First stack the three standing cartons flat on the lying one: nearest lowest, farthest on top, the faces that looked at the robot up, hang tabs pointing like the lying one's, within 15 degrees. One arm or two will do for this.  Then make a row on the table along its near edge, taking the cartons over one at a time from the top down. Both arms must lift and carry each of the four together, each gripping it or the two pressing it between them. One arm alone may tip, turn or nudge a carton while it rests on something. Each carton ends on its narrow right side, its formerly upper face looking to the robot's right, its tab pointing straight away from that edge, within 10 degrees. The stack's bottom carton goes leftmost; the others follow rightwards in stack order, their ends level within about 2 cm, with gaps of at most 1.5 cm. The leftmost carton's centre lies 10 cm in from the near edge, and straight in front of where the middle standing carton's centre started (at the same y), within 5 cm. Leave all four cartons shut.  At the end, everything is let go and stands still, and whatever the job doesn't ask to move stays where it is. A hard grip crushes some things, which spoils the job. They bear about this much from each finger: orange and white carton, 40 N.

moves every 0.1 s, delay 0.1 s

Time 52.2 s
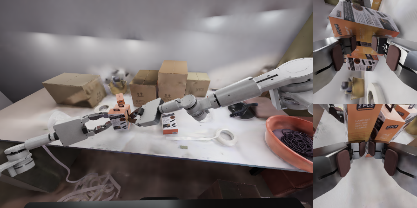C538 R454635378427559534527478594023e609535324 L421633376583511554500598480051e319601237 E500537

R513494499500499499500 L514495495495500500500
R512494498 L514495495494500500500
R512493498 L514495495494501500500
R511494498500499500500 L512496496495501500500
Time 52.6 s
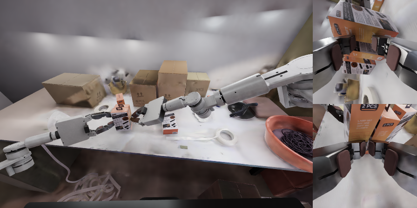C538 R459633377427559533525478594023e613532323 L426632375583516553501595470051e318597236 E500537

R511495498 L513496496496500500500
R512495498 L514495496496500500500
R513494498499499500500 L514495496495500500500
R513494498 L514495496495500500500
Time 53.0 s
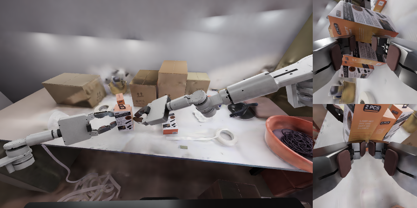C538 R465632377427560532524478595023e618530322 L431630373583519552502593463051e317594238 E500537

R512495499 L514495496495500500500
R513495498 L515495496495500500500
R510496498 L511496497
R509496499500499499500 L511497498497501500500
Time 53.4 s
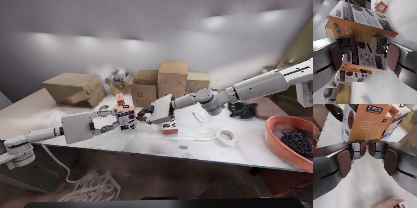C538 R470630376426560532524479595023e623528320 L437629372583523551502590456051e316591240 E500537

R511496499 L514497498495500500500
R513495500 L514495498495500501500
R514495499 L515496497495500500500
R514495499 L515495498495500500500
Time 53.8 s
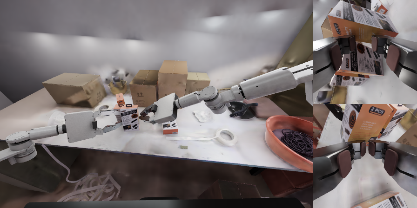C538 R475628376427561531523479595023e627526318 L442627372583527550503586449051e316589243 E500537

R513496499 L515495497494500500500
R508497499 L510496498
R508497500 L510497499497500500500
R511497499 L513498499494500500500
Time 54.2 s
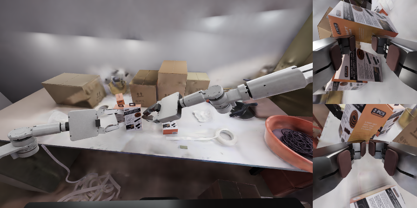C538 R480627376427561531523479595023e632525317 L447626371582530548504582443051e316587247 E500537

R514497500500499499500 L515496499494500501500
R513497500 L514494501495500501500
R513496501 L515496500495500500500e504500514
R510497500 L511497499497500500500e503503510
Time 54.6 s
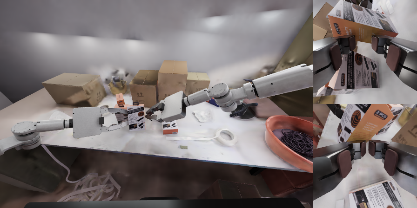C538 R485626376427561530522478595023e636524315 L452626372582535546504576435051e316585253 E500537

R509498500 L510498500496500500500
R512498500 L514498500493500500500
R514498501 L515497501493500500500
R513498502 L515497501493500501500
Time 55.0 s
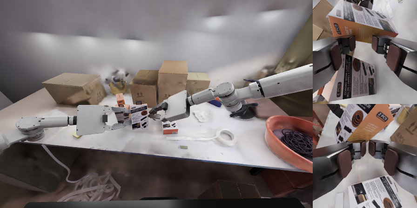C538 R491626376427561530522478595023e640524313 L457625372582538543505570429051e318584259 E500537

R510499501 L512498500495500501500
R510499501500501499500 L512497501496500500500
R512499501e506496494 L514499501493500500500
R513499502 L514499502492500500500
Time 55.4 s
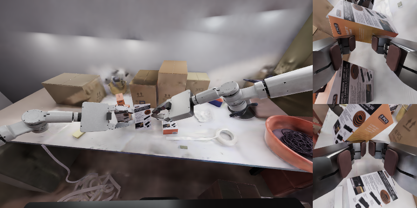C538 R496626377428562531522478595023e643523311 L462625372581543540505563422051e320581266 E500537

R514499503 L515498502493500501500
R510499502 L512498502495500501500
R510499502 L512499502495500500500e509500517
R512500502 L513500502492500500500e511500520
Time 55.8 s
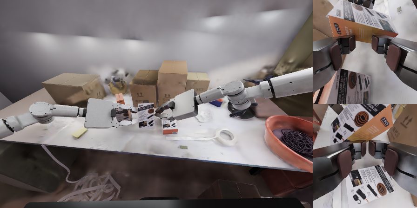C538 R501626378428562531522478595023e647523309 L468625373581547536505554416051e323578274 E500537

R513500503 L515500502492500500500
R513500503500500499500e506498495 L515499503492500501500
R510500502e503497496 L512500502494500501500
R509500502 L512499503495500500500
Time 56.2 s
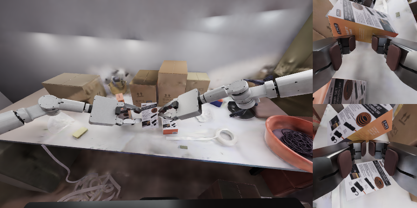C538 R506626379429563531522478595023e651524307 L473626374580551530506544410051e328576283 E500537

R511502503 L513501502492500500500
R513502503 L514501503492500501500
R513501503 L514501503492500501500
R509501503500501499500 L511501502494500500500
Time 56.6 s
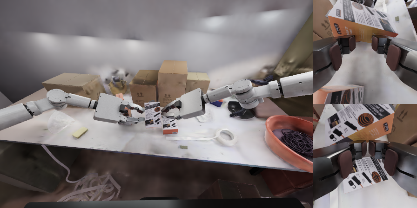C538 R511626381429563531522478595023e654524305 L478626376580555525506533406051e333573290 E500537

R509502503 L511501503495500500500
R511502503 L513502503493500500500
R512502503 L514502503492500500500
R513502504 L514503503492500501500
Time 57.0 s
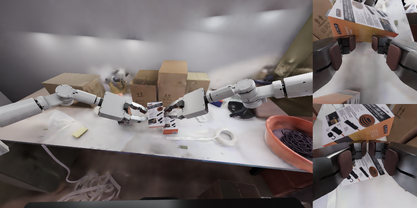C538 R516627382430564532522477595023e656524304 L483628377580557519507523403051e339571297 E500537

R510502503 L511502503494500501500
R509502502501500499500 L511502503494500500500
R511503503 L513503503493501500500
R513504504 L514503504492500500500
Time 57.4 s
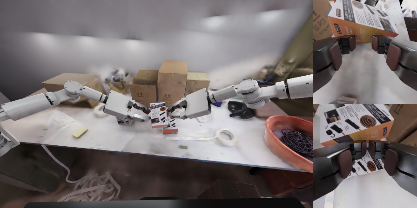C538 R521629384430564532522476595023e659526302 L488629378579559513507513401051e346569303 E500537

R512504504 L514503505492500500500
R509503503 L511502503494500500500
R510503502500501499500 L511503503495500501500
R511503503 L512504503494500501500
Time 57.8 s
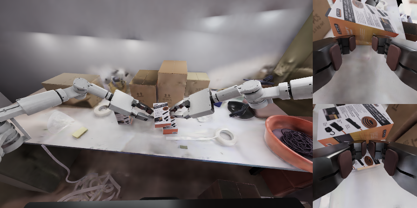C538 R526630385431564533522476595023e661527301 L492630380579561507506502400051e354569309 E500537

R511503503 L514503503493500500500
R511504503 L513503503493500500500
R510504503501500499500 L511503503494500500500
R506502502 L508502503497500500500
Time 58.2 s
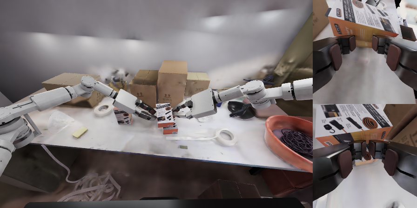C538 R531632387431565533523476594023e663528300 L497632381579561501506493400051e362568314 E500537

R504501501 L506502502497500500500
R506502501 L507502502496500500500
R506503502 L508502502496500500500
R506502502 L508502501497500500500
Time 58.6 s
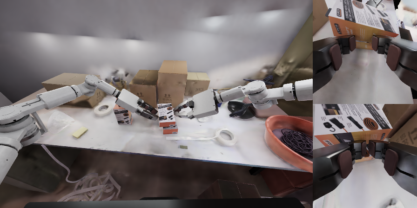C538 R533633388432565534522475594023e664528299 L500632382579561497506488401051e368568317 E500537

R505502501 L506502502497500500500
R504502501 L506502501497500500500
R504502501 L506502501497500500500
R504501501500500499500 L504501501
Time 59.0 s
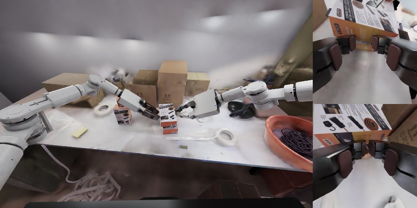C538 R535634389432565534523475594023e665529299 L502633383579561495507483402051e374569318 E500537

R503501500 L504501501498500500500
R502501500 L504501501
R502501500 L504501501498500500500
R502500500 L503501501
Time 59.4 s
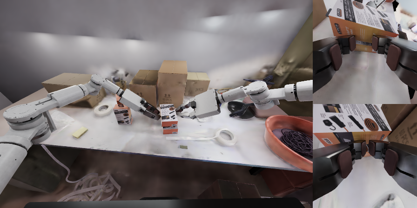C538 R537634389433566534522474594023e665529299 L504633383579561493506480402051e378569319 E500537

R502500500 L503501501
L502500500
R501501500 L502500500499500500500
L503501500498500500500
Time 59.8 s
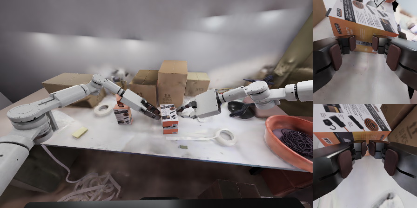C538 R538634389433566534522474594023e666529298 L504634384579561492506479402051e380570320 E500537

R501500500 L503501500
R501500500 L502501501499500500500
R501501500 L503500500498500500500
R502501500501501500500 L503500500
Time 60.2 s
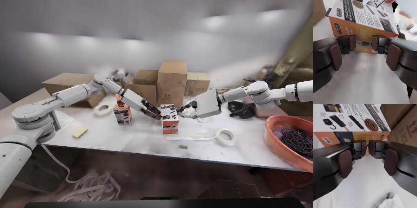C538 R539635390433566534522474594023e666530298 L505634384579561491506477403051e383570321 E500537

R502500500 L503501501
R501500499 L503501500499500500500
R501501500 L503501500
L502500501499500500500
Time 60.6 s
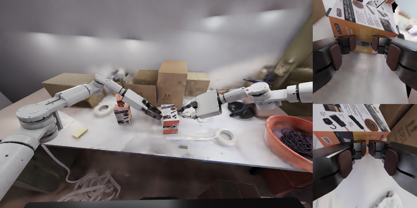C538 R540635390433565535523473594023e667530298 L506634384579561490506476403051e385571321 E500537

hold
hold
hold
hold
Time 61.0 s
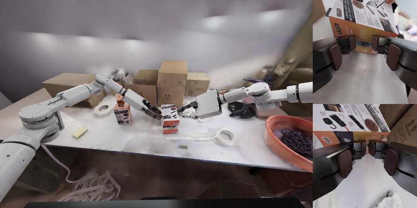C538 R540635390433565535523473594023e667530298 L506635384579561489506475403051e387571321 E500537

R499505498 L501506498
R499510497 L501512497499501499500
R499511496 L500513497
R499509496 L501511498500500499500
R499508497 L501508499
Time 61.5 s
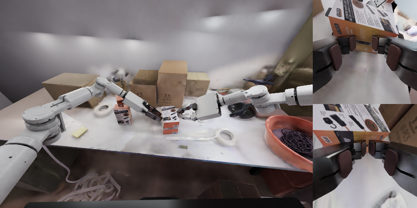C538 R540639389433565535523473594023e668533298 L506639384579560488506474404051e388574321 E500537

R499507499 L500507499
R499506499 L500506499
R499505499 L501505500
R503503499 L498502499
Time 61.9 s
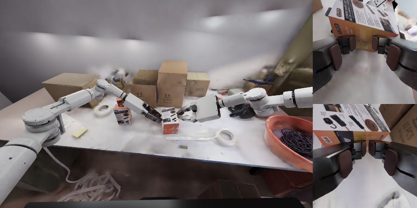C538 R540642389433565535523473594023e668535299 L506642383579560489505475403051e387575321 E500537

R506501499 L494501499
R506500500 L493500499
R505500500 L494500500
R505499500 L495499500
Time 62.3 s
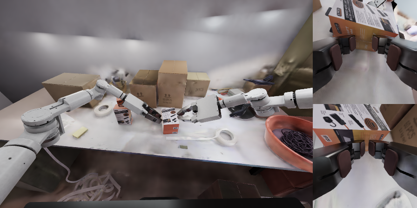C538 R541642388432565534523474594025e669535298 L506642383580559488505474403051e386576321 E500537

R505499500 L495499500
R505499500 L495499500
R505499501 L496499500
R503499500 L497499500
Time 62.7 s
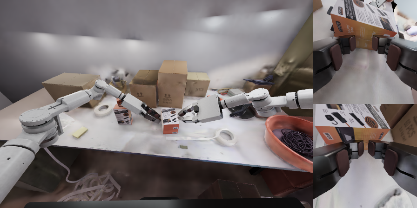C538 R542642387432565534523475594025e670535297 L504642383580559488505474404051e384575320 E500537

R502494500 L498494500
R503488500 L497488500
R502489500 L498488500
R501494501 L499494500
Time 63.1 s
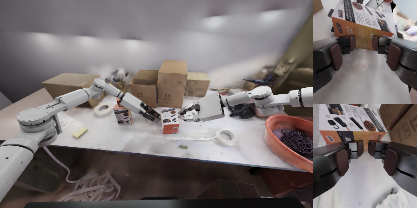C538 R543638387432565534522474594025e671533296 L503639382580559488505474404051e383574320 E500537

hold
hold
hold
hold
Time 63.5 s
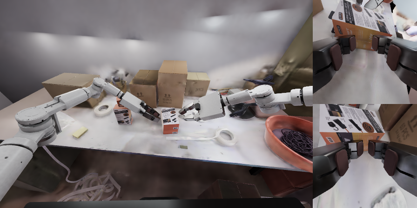C538 R543637388432565534523474594025e671533295 L503638382580559488505474404051e383574320 E500537

hold
hold
hold
hold
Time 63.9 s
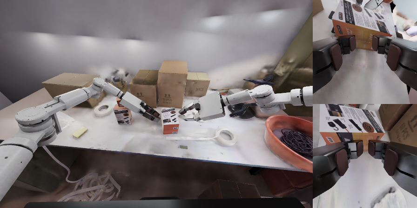C538 R543637388432565534523474594025e671533295 L503638382580559488505474404051e383574320 E500537

hold
hold
hold
hold
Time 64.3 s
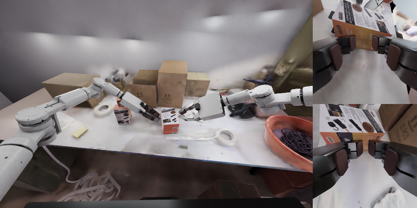C538 R543637388432565534523474594025e671533295 L503638382580559488505474404051e383574320 E500537

hold
hold
hold
hold
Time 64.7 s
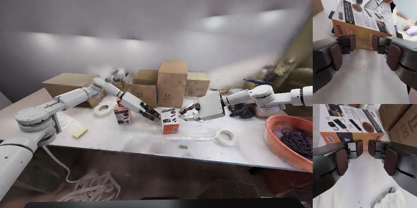C538 R543637388432565534523474594025e671533295 L503638382580559488505474404051e383574320 E500537

hold
hold
hold
hold
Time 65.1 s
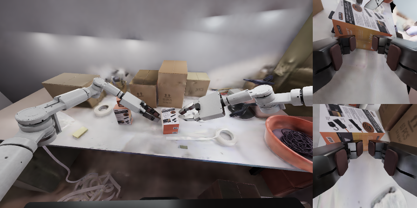C538 R543637388432565534523474594025e671533295 L503638382580559488505474404051e383574320 E500537

hold
hold
hold
hold
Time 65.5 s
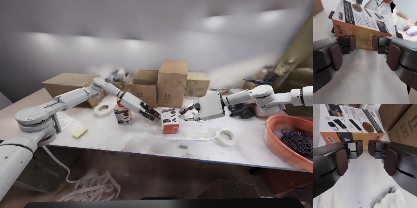C538 R543637388432565534523474594025e671533295 L503638382580559488505474404051e383574320 E500537

hold
hold
hold
hold
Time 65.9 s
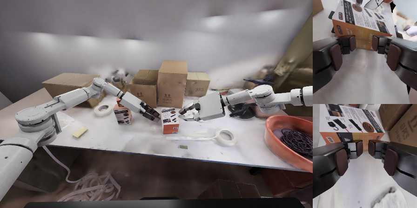C538 R543637388432565534523474594025e671533295 L503638382580559488505474404051e383574320 E500537

hold
hold
hold
hold
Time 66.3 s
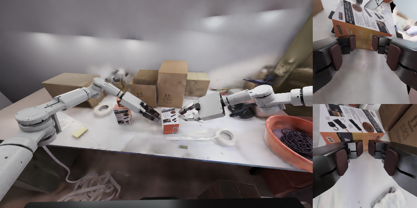C538 R543637388432565534523474594025e671533295 L503638382580559488505474404051e383574320 E500537

hold
hold
hold
hold
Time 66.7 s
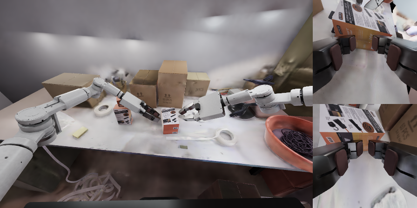C538 R543637388432565534523474594025e671533295 L503638382580559488505474404051e383574320 E500537

hold
hold
hold
hold
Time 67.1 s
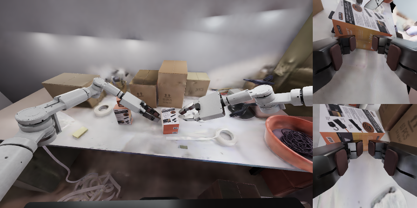C538 R543637388432565534523474594025e671533295 L503638382580559488505474404051e383574320 E500537

hold
hold
hold
hold
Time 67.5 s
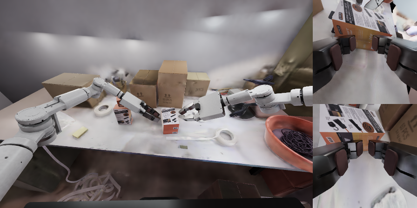C538 R543637388432565534523474594025e671533295 L503638382580559488505474404051e383574320 E500537

hold
hold
hold
hold
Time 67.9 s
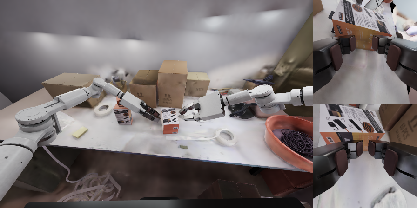C538 R543637388432565534523474594025e671533295 L503638382580559488505474404051e383574320 E500537

hold
hold
hold
hold
